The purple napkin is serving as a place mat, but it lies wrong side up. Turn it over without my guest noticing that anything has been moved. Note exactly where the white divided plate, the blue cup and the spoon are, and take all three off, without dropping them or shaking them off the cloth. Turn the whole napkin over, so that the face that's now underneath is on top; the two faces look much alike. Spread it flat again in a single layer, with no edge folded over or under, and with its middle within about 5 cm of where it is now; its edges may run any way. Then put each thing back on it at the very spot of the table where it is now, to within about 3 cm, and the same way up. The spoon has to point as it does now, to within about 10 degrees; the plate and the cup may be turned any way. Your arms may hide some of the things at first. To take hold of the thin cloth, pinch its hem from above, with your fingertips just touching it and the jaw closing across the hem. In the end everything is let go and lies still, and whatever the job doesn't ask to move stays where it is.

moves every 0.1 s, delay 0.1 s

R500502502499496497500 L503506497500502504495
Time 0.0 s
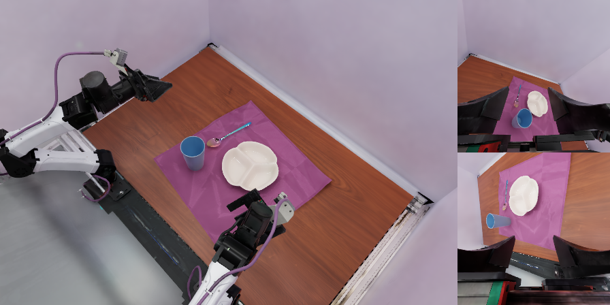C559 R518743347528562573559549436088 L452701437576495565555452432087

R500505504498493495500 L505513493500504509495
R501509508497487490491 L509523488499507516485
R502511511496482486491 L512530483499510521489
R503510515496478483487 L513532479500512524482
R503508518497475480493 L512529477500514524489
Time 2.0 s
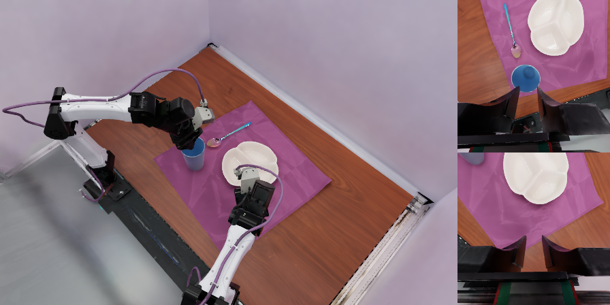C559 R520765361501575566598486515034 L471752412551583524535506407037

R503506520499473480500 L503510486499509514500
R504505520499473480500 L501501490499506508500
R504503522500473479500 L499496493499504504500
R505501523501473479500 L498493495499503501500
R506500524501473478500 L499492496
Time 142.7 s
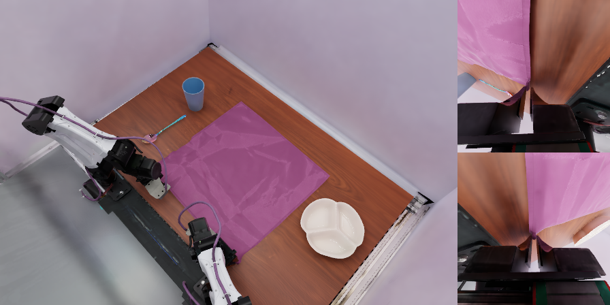C559 R505793324530592525568461562008 L430793408529592526433539437008

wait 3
R500499501501500500518 L499500500500501500519
R501500501501500500518 L499500500500500500519
R501500501500500500517 L499500500500500500518
hold
hold
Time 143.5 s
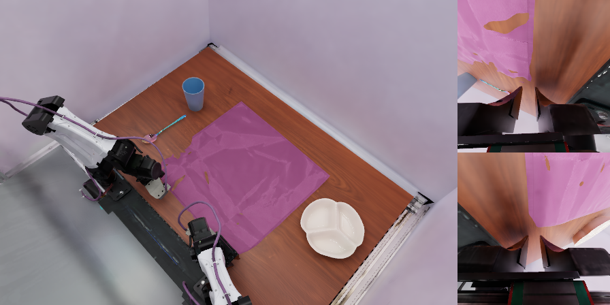C559 R505793324530592525568461562025 L430793408529592526433539438025

hold
hold
R500488500 L499487500
R500475500 L499473500
R512467500 L499467505498496500500
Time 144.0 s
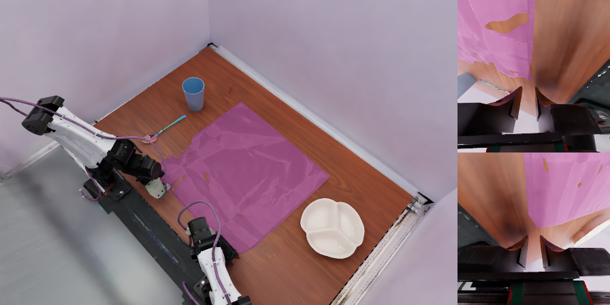C559 R505792325530592526568461562026 L430792408530592526433540438026

R525466496499500499500 L502464509497491499500
R529478490496500498500 L500474510497491500500
R534489488493497498500 L497485512495489502500
R535497492492494499500 L497492511494488502500
R540500495494495499500 L499493512492486500500
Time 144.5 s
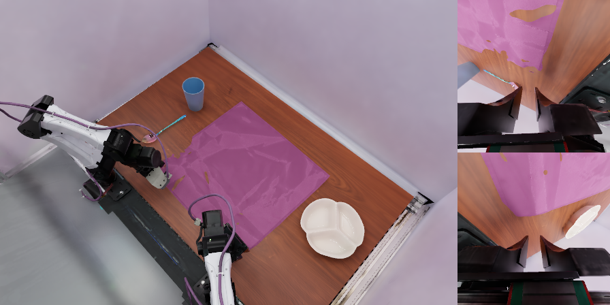C559 R514781327532590529571457555026 L430783412528592528441540430026

R541500502497493500507 L503493511492485498500
R539500509500490500507 L505495511491486498500
R538499513501490501505 L506495511491486497500
R539499516502489500500 L508496511491485497500
R541497518503489500500 L510495511491486496500
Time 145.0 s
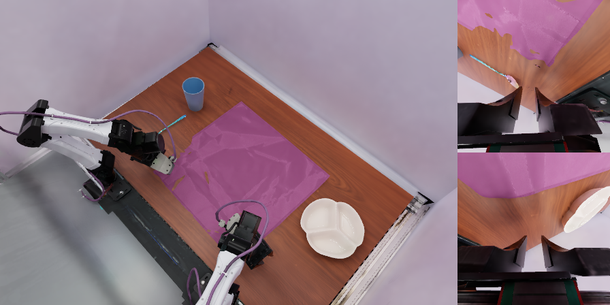C559 R532780323534591522574459554032 L427783419522593528458535416026

R542496519504490499500 L513495511492486495500
R544495519505491499500 L513495512492485494500
R544494520505492499500 L514495513492485493500
R544494519506493498500 L514495513491484493500
R545494518506493498500 L515495515491482492500
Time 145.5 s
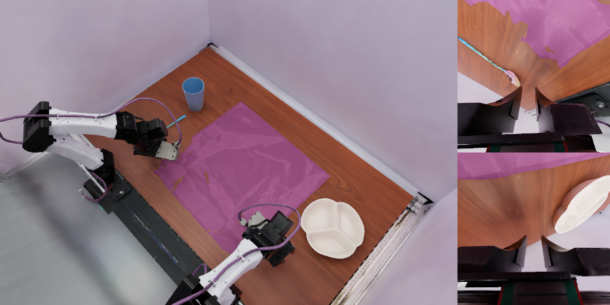C559 R548780325534592522573460556032 L427784426517595527477531408026

R545495517506494498500 L515495517491480492500
R536495515505494499500 L515495513492484492500
R530496515505495499500 L515495515492482492500
R524496513505495499500 L515495517491480492500
R516498510504496499500 L515495523490476491500
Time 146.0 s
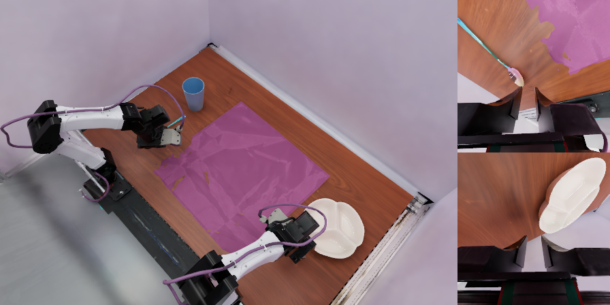C559 R564779328535591524571458556032 L427784432515596524500524403026

R509499508504496500500 L515495525490474491500
R502499507503496500500 L516495525490474491500
R500500507503497501500 L516496524490475491500
R500500506503498501500 L515496524490475491500
R500500506503498501500 L514497521491477491500
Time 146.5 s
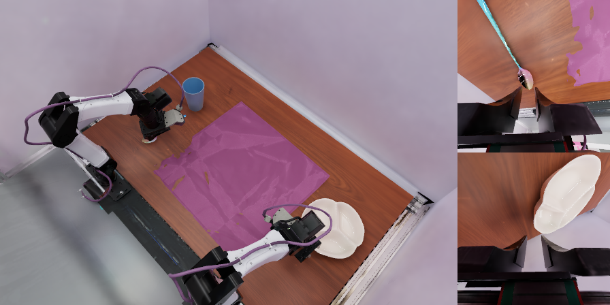C559 R567779329535590526570457557032 L428784442512597519532515406026

R500500505503498501500 L514496517493481492500
R500500503 L514496513494484492500
L513496511494487493500
L512495511494488493500
L512495512495488494500
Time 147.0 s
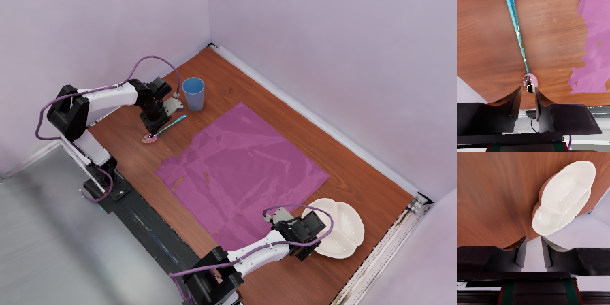C559 R567779330534590529569456557032 L428784448512598516552508415026

L511496508495491494500
L510496507495491495500
L509497507495491495500
L509496507495493495500
L509496505496495496500
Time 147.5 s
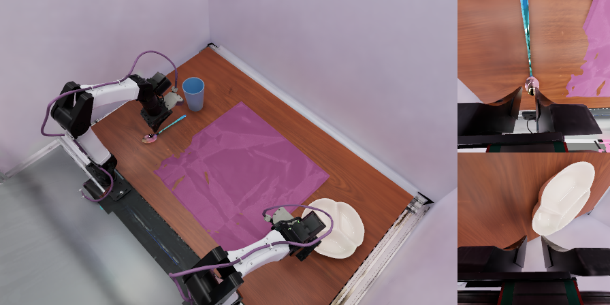C559 R567779330534590529569456557032 L429784451513598515561504421026

L509496502496497496500
L509496500497498496500
L508496500497498497500
L508496500497499497500
L506497500497499497500
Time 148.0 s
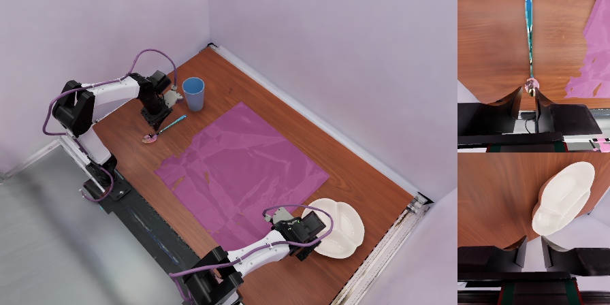C559 R567779330534590529569456557032 L430784452514598514564502423026

L504498499498499498500
hold
hold
hold
hold
